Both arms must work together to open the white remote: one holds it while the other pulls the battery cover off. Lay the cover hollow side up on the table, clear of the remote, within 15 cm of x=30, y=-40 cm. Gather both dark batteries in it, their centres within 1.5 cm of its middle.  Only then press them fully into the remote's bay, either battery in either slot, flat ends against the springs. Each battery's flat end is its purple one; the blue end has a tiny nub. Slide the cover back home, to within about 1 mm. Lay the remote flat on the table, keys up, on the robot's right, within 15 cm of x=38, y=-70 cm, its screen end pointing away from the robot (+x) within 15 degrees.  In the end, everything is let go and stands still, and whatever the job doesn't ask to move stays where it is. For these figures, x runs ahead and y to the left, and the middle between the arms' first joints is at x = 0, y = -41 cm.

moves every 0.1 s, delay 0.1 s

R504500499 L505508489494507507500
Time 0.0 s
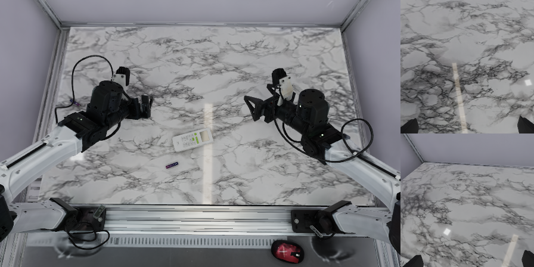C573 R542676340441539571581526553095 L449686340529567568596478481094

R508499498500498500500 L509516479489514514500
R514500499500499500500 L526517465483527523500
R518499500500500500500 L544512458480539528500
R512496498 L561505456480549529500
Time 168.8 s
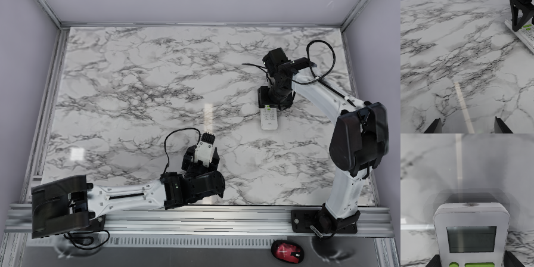C573 R561711343500600503600500500071 L505697303529550581594499467049

R501506499
R501505499
R500504499
R500504499
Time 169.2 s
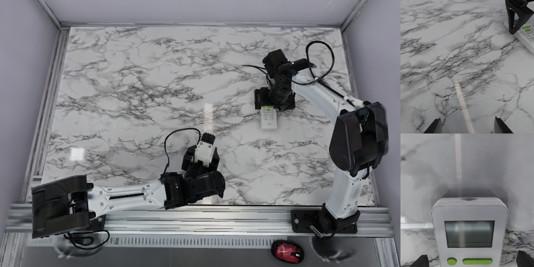C573 R561712342500600502600500500084 L505697303529550581594500467049

R501501499
R501497499
R500489499
R500483498
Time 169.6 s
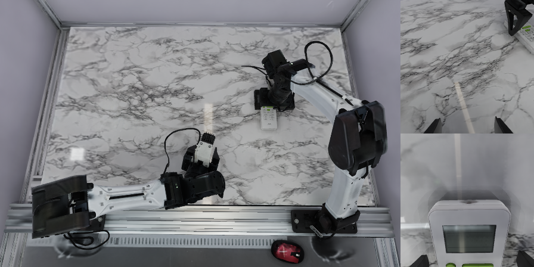C573 R561713342500600501600500500084 L505697303529550581594500467049

R501473498
R501463498
R500454501501500501509
R499449501502500501509
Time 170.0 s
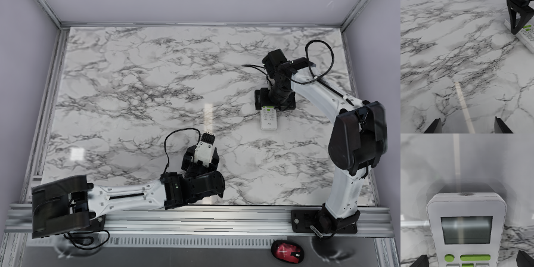C573 R561711342501600499600499500086 L505698303529550581594500467049

R500451500502500501507
R500455497
R501463496
R500467497503500501500
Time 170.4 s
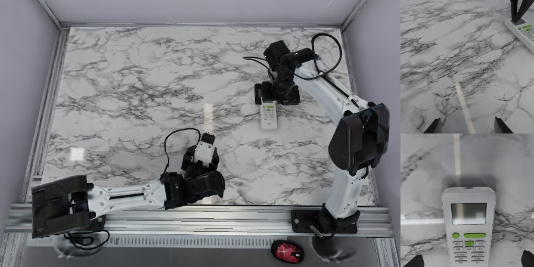C573 R561704343501600499600499500093 L505698303529550581594500467049

R500472499504500502500
R500474500504500502500
R499474501504500502500
R499475501504500502500
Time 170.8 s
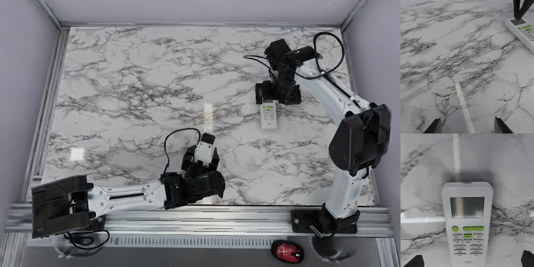C573 R561702342502600498600498499093 L505698303529550581594500467049

R499475501504500502500
R499478501504500502500
R499484501503500501500
R500494500
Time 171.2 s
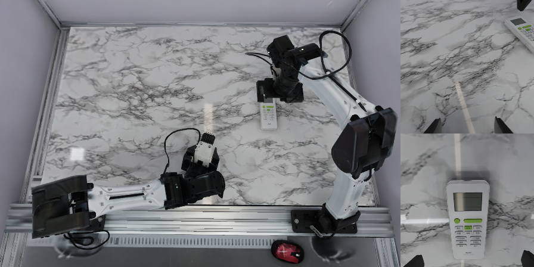C573 R561696342500600501600500499093 L505698303529550581594500467049

R500502500
R500506499
R500506500
R500506500
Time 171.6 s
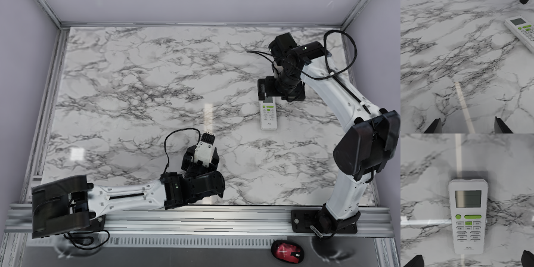C573 R561694342500600502600500499093 L505698303529550581594500467049

R500506500
R500506500
R500506500
R500505500
R500506500
R500505500
R500504500
R500503500
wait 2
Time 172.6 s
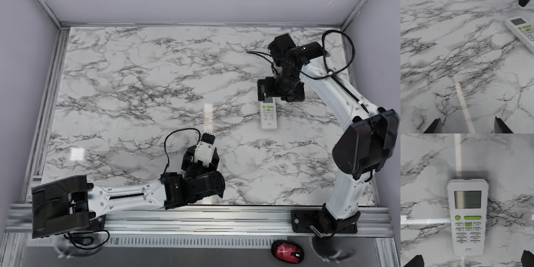C573 R561695342500600501600500499093 L505698303529550581594500467049

hold
hold
hold
hold
hold
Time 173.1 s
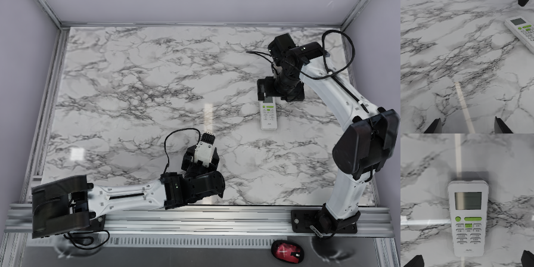C573 R561695343500600502600500499093 L505698303529550581594500467049

done
